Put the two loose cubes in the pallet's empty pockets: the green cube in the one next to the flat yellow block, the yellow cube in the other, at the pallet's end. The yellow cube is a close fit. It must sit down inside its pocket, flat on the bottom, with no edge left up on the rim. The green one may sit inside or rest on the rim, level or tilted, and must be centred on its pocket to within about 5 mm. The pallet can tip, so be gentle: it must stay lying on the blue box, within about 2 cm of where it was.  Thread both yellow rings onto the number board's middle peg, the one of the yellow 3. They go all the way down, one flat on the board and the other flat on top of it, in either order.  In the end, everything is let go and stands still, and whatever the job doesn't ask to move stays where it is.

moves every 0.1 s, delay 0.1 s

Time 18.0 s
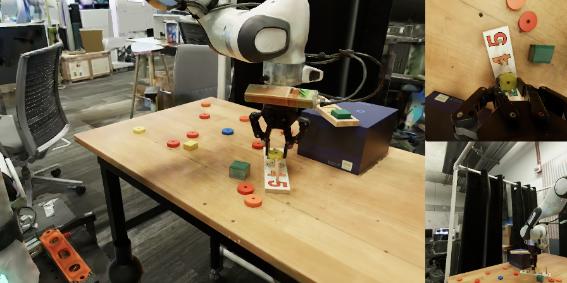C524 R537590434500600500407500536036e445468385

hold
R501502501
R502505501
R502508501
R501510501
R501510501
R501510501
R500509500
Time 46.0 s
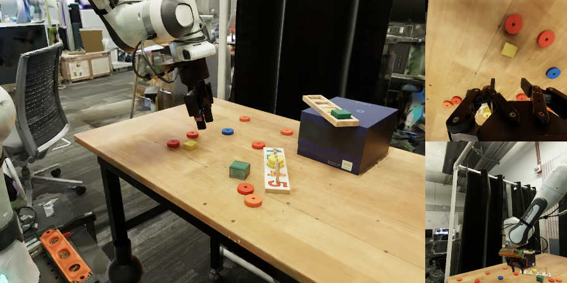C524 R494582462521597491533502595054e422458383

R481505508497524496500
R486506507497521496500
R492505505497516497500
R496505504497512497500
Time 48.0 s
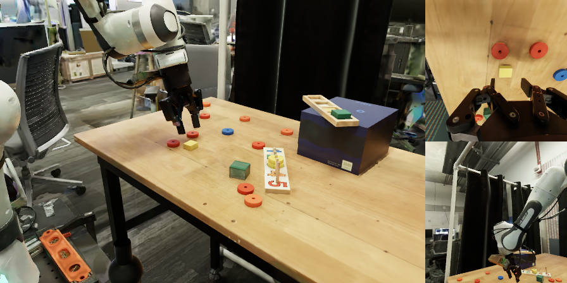C524 R484588467522596483562500579054e421460390

hold
hold
hold
hold
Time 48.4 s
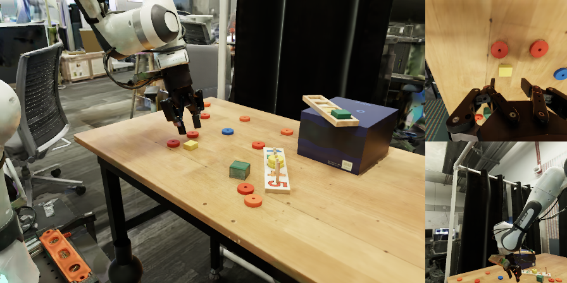C524 R484588467522596482562500578054e421461391

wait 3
R499506499
R499512499
R499513499
R499516500
R500516501
R500515503
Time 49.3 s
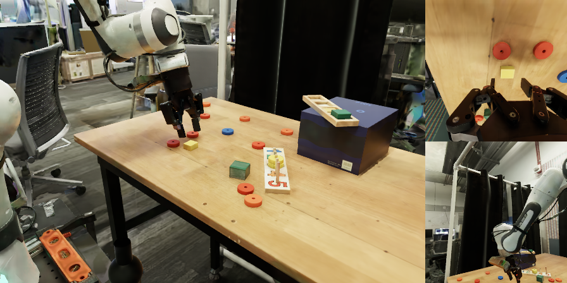C524 R484590466522596481562502579054e422461392

R500515504503500500500
R501515504503500500500
R501515504503500500500
R501513503503501500500
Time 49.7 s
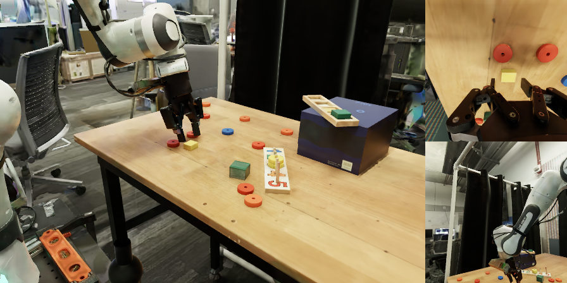C524 R484593466521596480562503579054e423462393

R501510504503501500500
R501507504503500500500
R501505504504500500500
R501504504504500499500
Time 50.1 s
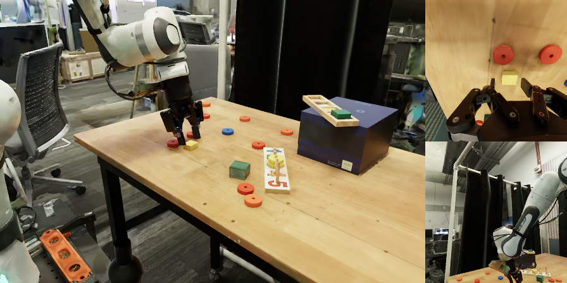C524 R484595466521596480562503578054e423463395

R500504504503500500500
R500504502
R499503501
R499502500
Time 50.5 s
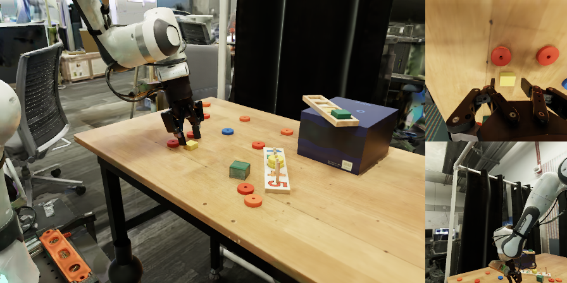C524 R484596467522596482562501579054e423463395

hold
hold
hold
hold
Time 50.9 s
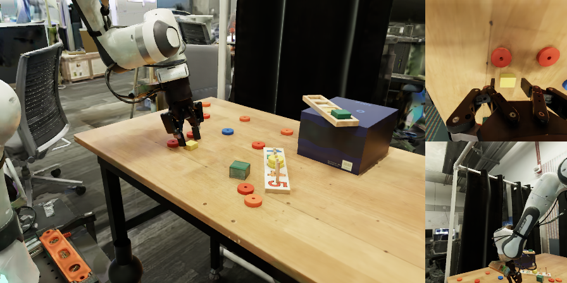C524 R484596467522596482562501579054e423463395

R500499500501500500460
R500500500501500500460
R500500499500500500460
R500500499500500500460
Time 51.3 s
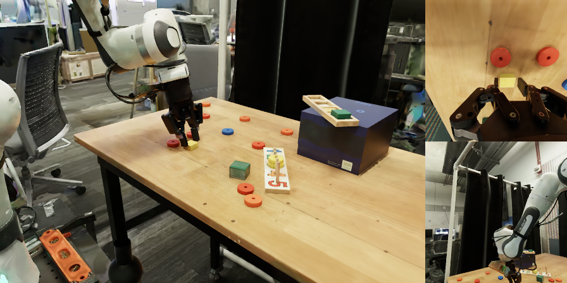C524 R484597467522596483562500579037e423463395

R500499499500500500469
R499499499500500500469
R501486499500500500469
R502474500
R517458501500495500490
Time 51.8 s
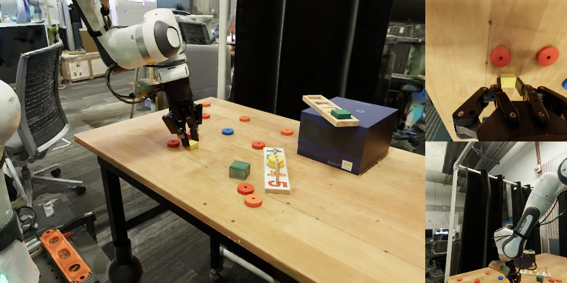C524 R484596467522596483562500579031e423463394

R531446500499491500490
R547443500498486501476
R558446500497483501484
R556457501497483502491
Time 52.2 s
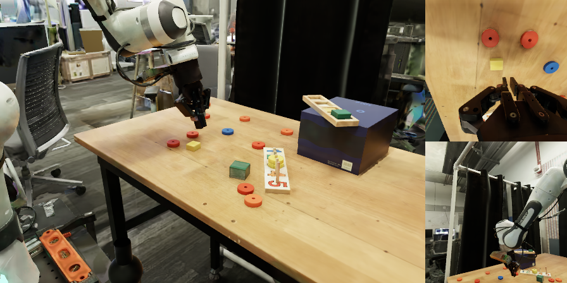C524 R494582468525596487555497583006e423460389

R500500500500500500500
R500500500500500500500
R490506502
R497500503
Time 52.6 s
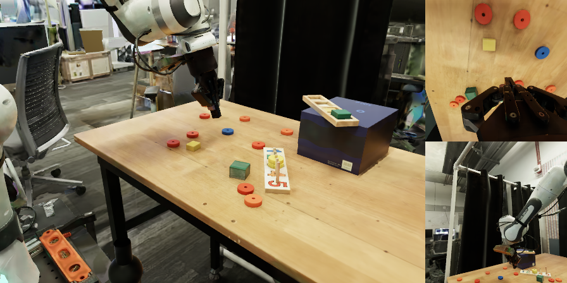C524 R502577467526596489551496586000e424460387

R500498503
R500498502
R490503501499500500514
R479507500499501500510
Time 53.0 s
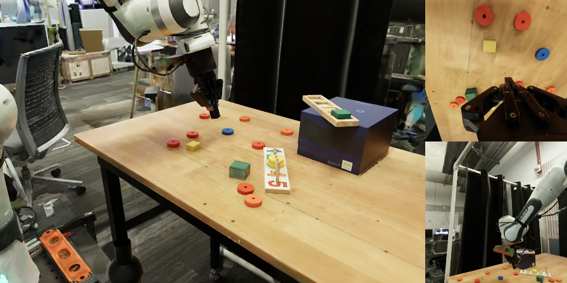C524 R501577467526596489551496586002e423460388

R471513499498503501540
R467514498498504501540
R470513497498504501540
R476510497498503500532
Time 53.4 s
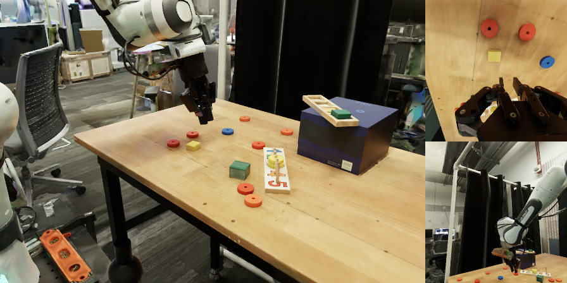C524 R494581468524596487553498584027e423460388

R481507496498503500523
R486505496499502500514
R489505497499501500505
R491505497
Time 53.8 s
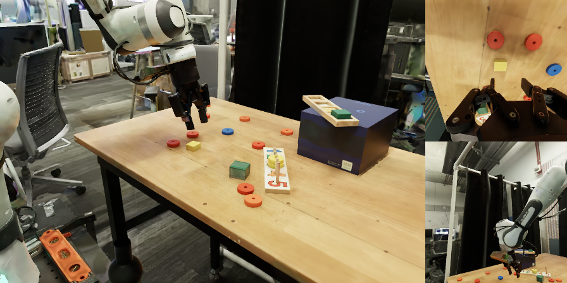C524 R489584467523596486556499583055e422460389

R492506499499501499500
R492506500
R492507500
R494505501
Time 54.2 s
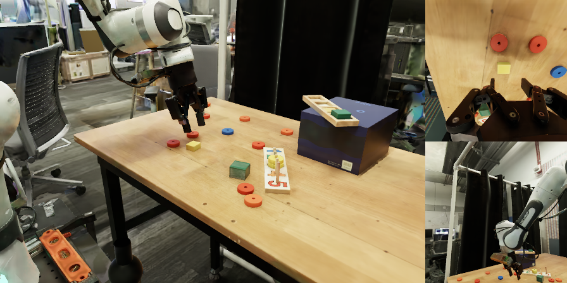C524 R487586466522596485557500582055e422460389

R496504501
R498502502
R499501502
R499501502
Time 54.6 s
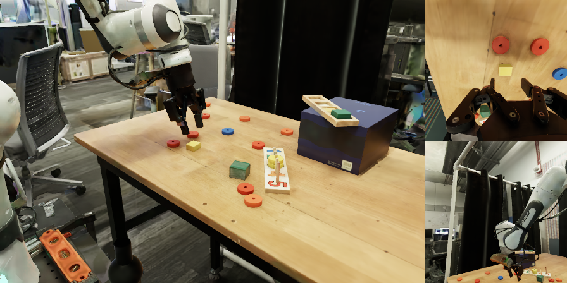C524 R486587466522596485557500582055e421460389

R499501502
R499501502
R499501501
hold
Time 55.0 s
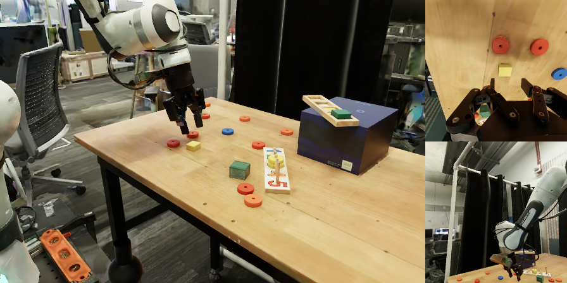C524 R486587466523596484557500582055e421460389

hold
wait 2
R501508500
R501513500
R502514500
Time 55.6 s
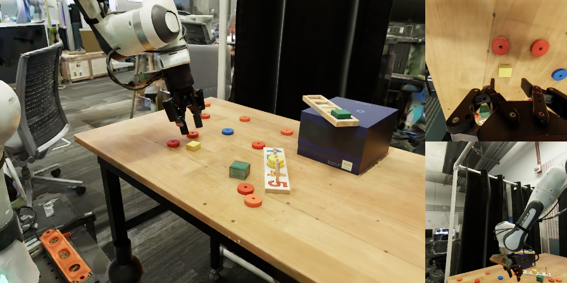C524 R486588466523596484557499582055e421460389

R502514499
R503513499
R503511499
R503510499
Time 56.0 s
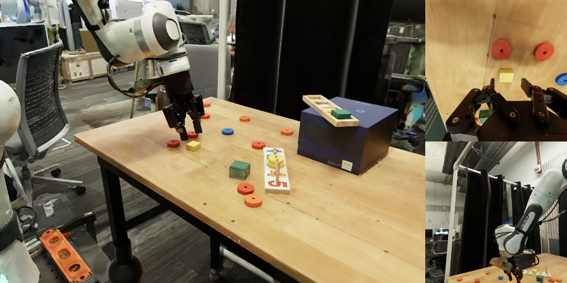C524 R485592467523596484557500582055e422461392

R503509499
R503509499
R503508498
R503506498
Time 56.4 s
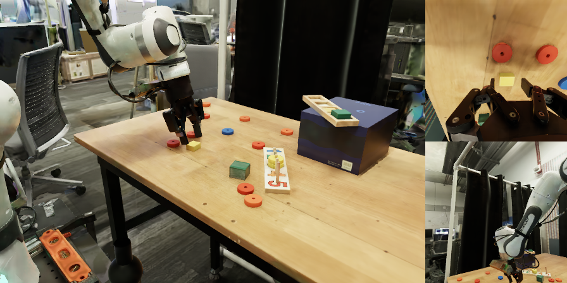C524 R485595467523596484557500582055e423462393

R504503498
R504501499
R504499499
R503499499
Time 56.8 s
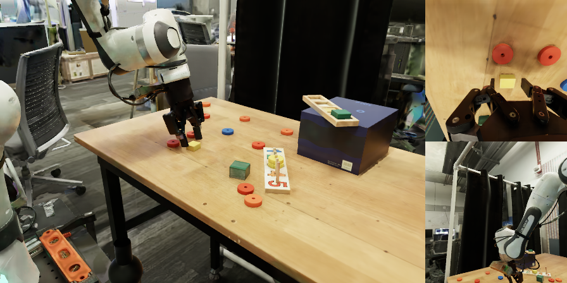C524 R485596467523596484557500582055e423463394

R503499499
R503499499
R502499499
hold
hold
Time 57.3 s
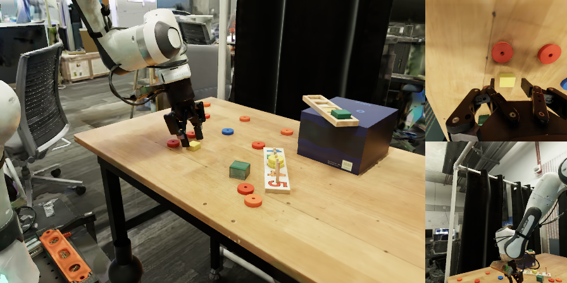C524 R486596466523596484557500582055e423463394

hold
hold
R500499500500500501460
R500500500500500501460
R500500500500500501460
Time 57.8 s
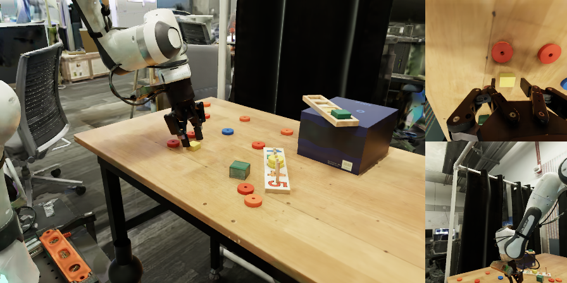C524 R486596466523596484557500582047e424463394

R500500500500500501460
R500500500500500501468
R500499500500500501469
R500487501500500501469
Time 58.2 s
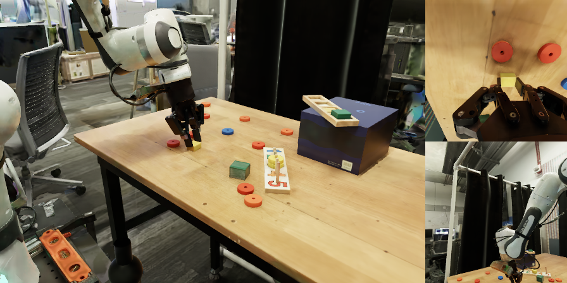C524 R486596466523596484557500582031e424462394

R501475501500499501469
R515459502499495501490
R528447501498492501490
R543444500498488501490
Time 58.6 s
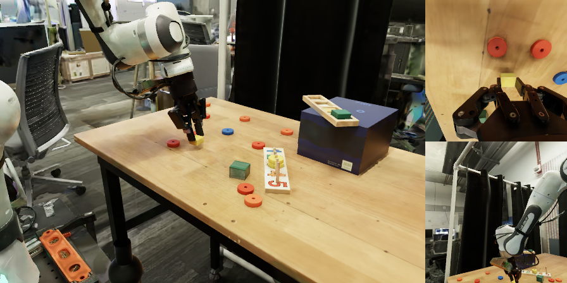C524 R489591468524596486555498584031e423462392

R553448500498486501490
R552459500498486502490
R547470501497486502490
R542477503497486502490
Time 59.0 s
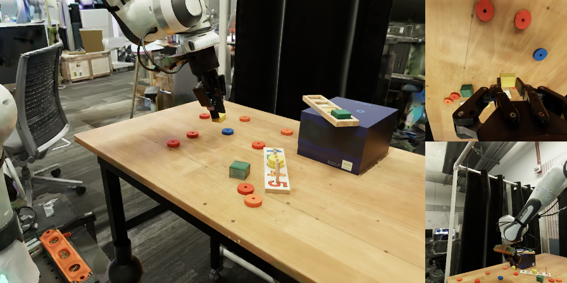C524 R505575468527596490543497590031e424460388

R527487504497490502490
R528489505497490502490
R531489506496489502490
R538487506496488502490
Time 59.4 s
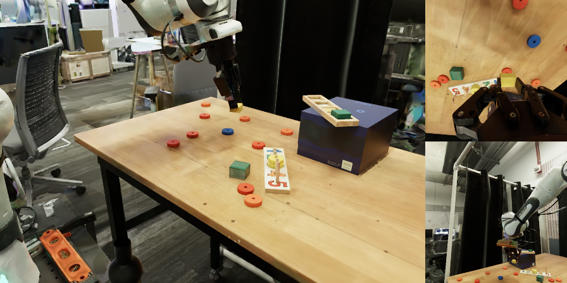C524 R516569469528596494532497595031e427461388

R531490505497491502490
R533491505497491502490
R535490506497489502490
R540488507497488502490
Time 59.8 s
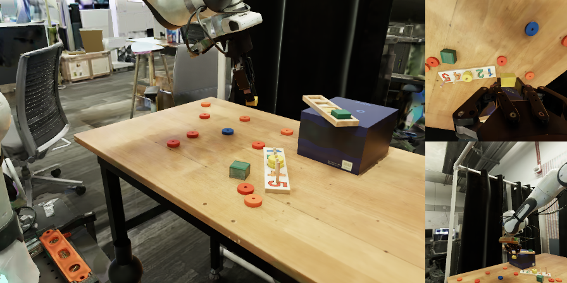C524 R527564470529596496522497598031e430463390

R531492506497491502490
R533492507497491502490
R535492508497489503490
R540490509497488503490
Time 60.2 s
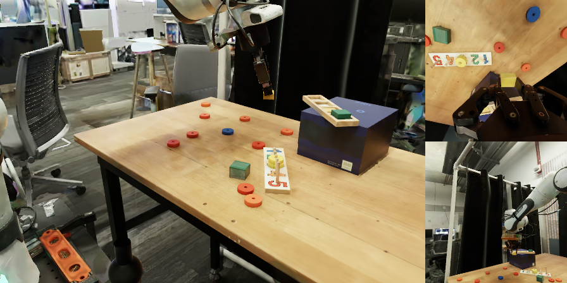C524 R537560470530595498512498599031e434465392

R532493508498491503490
R534495509498491502490
R535496510498491502490
R540494511498489503490
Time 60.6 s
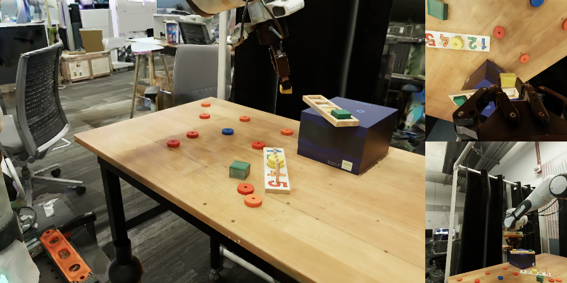C524 R549557471530595501502499600031e440469394

R532496510498492503490
R532499510498493503490
R529502511498494503490
R528503512499494503490
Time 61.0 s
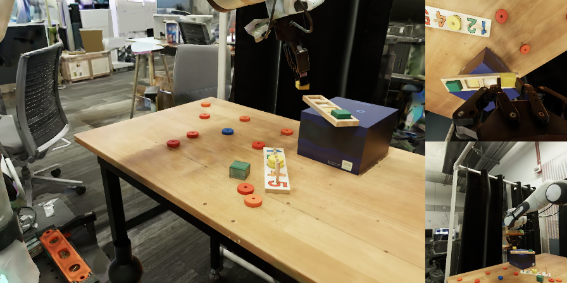C524 R559555471530595502494499600031e446474397

R526503511499495502490
R522503510499496502490
R515503509499497503490
R509506508499498503490
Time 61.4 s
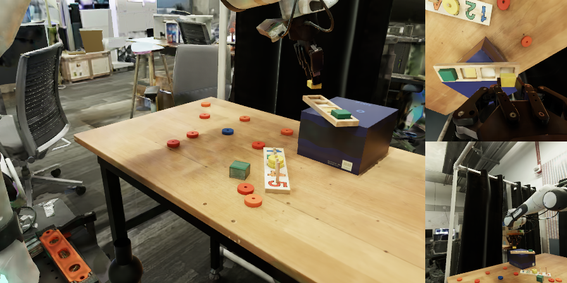C524 R567554472530595503490500600031e451479399

R505509508499498503490
R503511507499499503490
R502512506499499503490
R502512505
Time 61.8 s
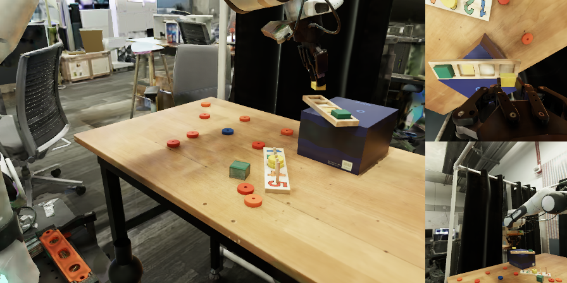C524 R570556473530595503489500599031e453482400

R501511505
R500508505
R499506505
R498504505
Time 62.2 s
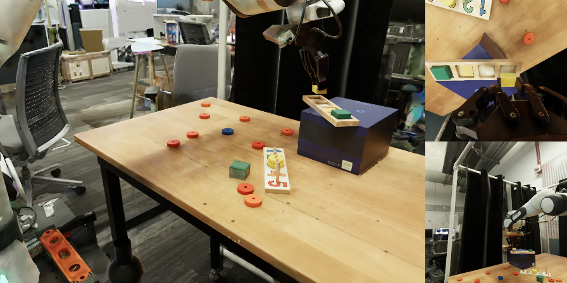C524 R571558473529596503489500599031e454483401

R498503505
R497503505
R497503504
R498503503
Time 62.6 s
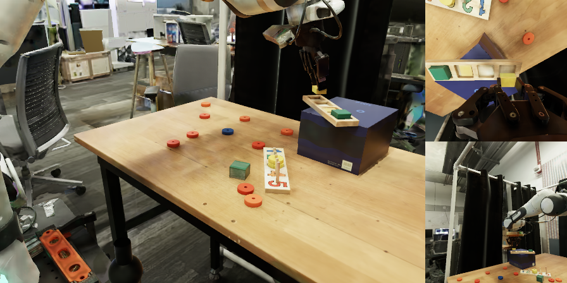C524 R570559474529596503489500599031e454484401

R499502502
hold
hold
hold
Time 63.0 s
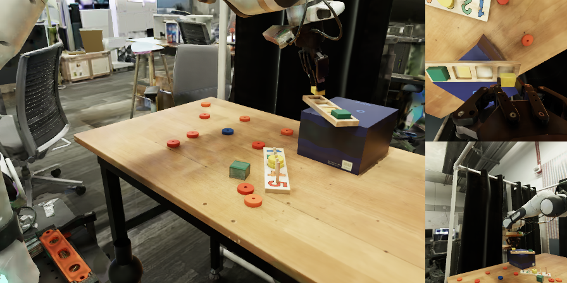C524 R570559475528596503488500599031e455485402

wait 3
R500502499
R500504499
R500506499
R500508499
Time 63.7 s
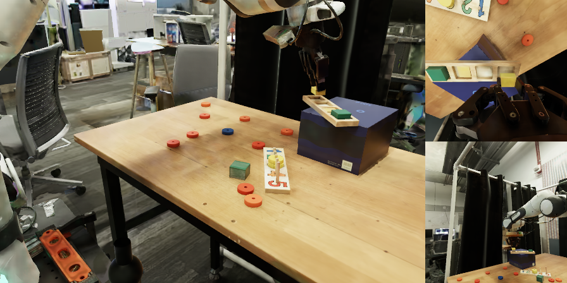C524 R570560475527596503488500599031e455485402

R500508499
R500507500
R500505500
R500504500
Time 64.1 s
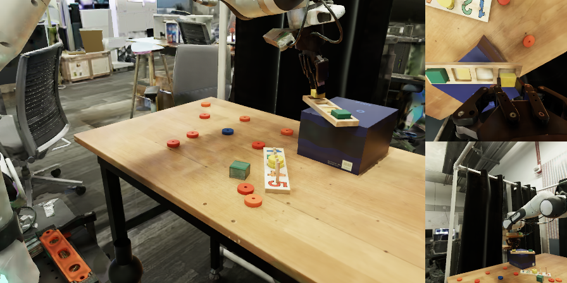C524 R570561474527596502488501599031e456486402

R500503500
R500503500
R500503500
R500503500
R500503501
R500503501
R501503501
R500503501
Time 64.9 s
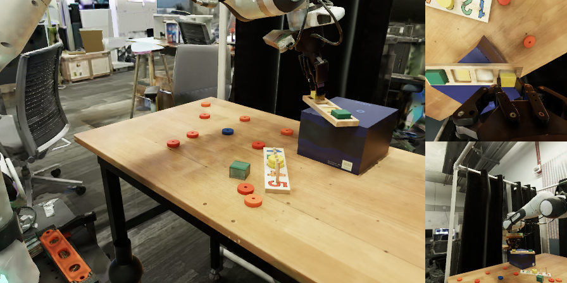C524 R570562474527596502488501599031e456486402

hold
R499502499
R498503499
R498503498
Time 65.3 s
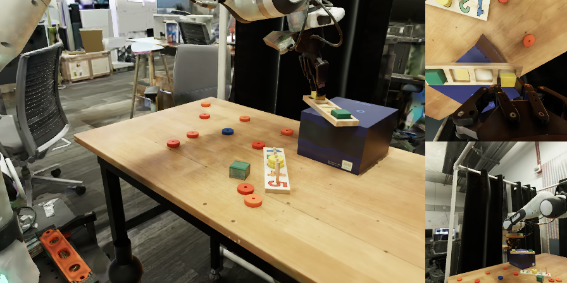C524 R571563475528596503488500599031e456486402

R498503498
R498503498
R498503498
R498503499
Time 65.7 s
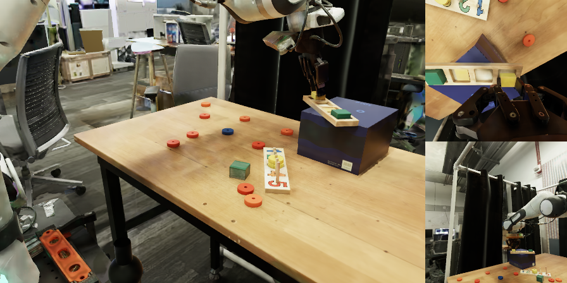C524 R571563475528596504488500599031e456486402

R498503499
R498503499
R498503499
R498503499
R498503499
R498503499
R498503499
R498503499
R498502499
R498503499
R498504499
R498504499
R498505499
R498505499
R499504499
R499504499
R499504499
R499504499
R499504499
R499504499
R499504499
R499504499
R499504499
R499504499
R499504499
R499504499
R499504499499500500517
R499504499499500500517
R499504499499500500517
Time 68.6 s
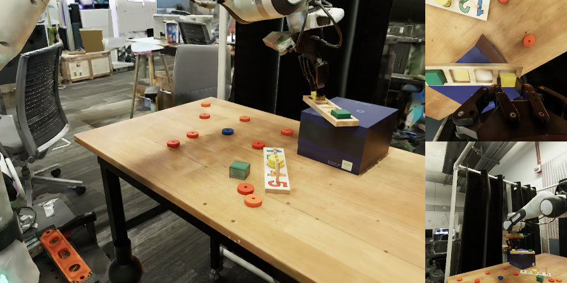C524 R570564475528596503488500599035e455486402

R501499500500500500510
R501481501
R499469499
R486471490500497499500
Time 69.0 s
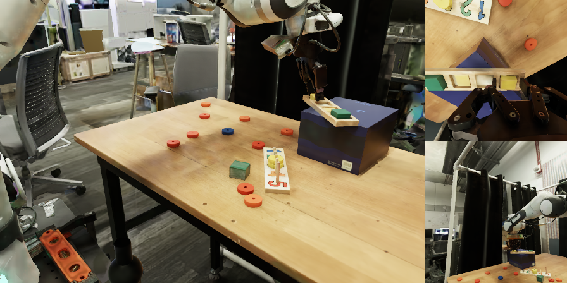C524 R569565474527596503488501599048e455485401

R473477481500494500500
R461485473499492501500
R467489476499493500500
R465495475500492500500
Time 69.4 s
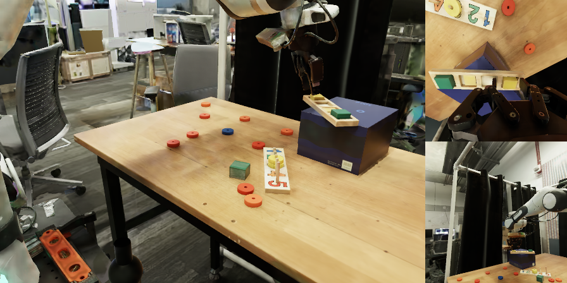C524 R564561470526597503485501599048e451479398

R463499474500490499500
R459502471500488499500
R465500476500490499500
R464500476500489499506
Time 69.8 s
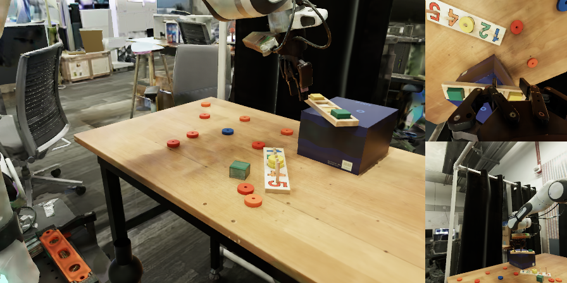C524 R554563463524597505477501597048e444471392

R463500477500488499506
R460503475501486499505
R467500480501488499500
R467501479501488499500
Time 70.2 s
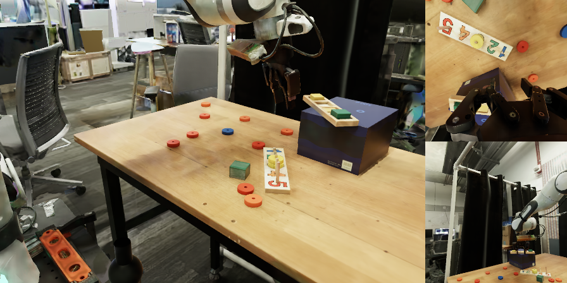C524 R544567456522597506468502595054e438465387

R466501479501488500500
R463504477502487500500
R471501481502489499500
R470502480502489499505
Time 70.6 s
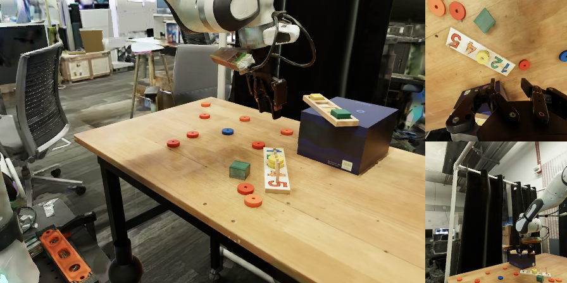C524 R534571450520598507458502591054e433461381

R469503480502489499505
R466506478502488499500
R473502483502490499500
R473504482502490499500
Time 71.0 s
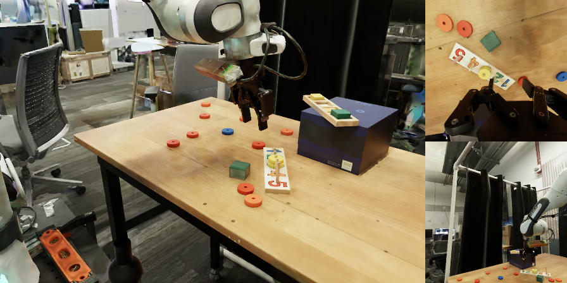C524 R524576443517598508450501587059e428458377

R475504484502491499500
R477505485502491498500
R480504487503492498500
R486500490503493498500
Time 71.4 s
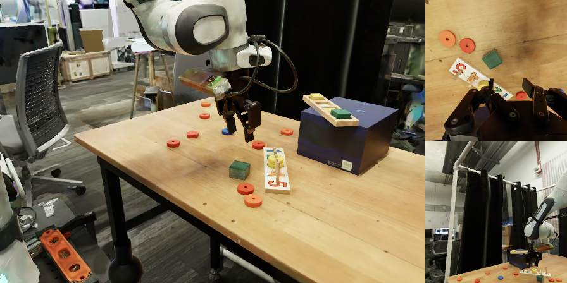C524 R515581438515598509444501583059e424456373

R491499493502495498500
R496498496502496497500
R498498498502497497500
R500498499502497497500
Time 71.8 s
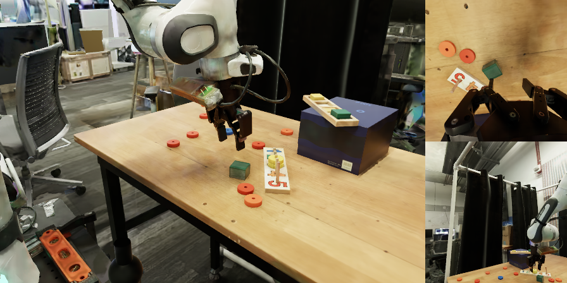C524 R510584434514598510441500581059e422455371

R501498500502497497500
R502497501502497497500
R502497501502497497500
R503496502502498498500
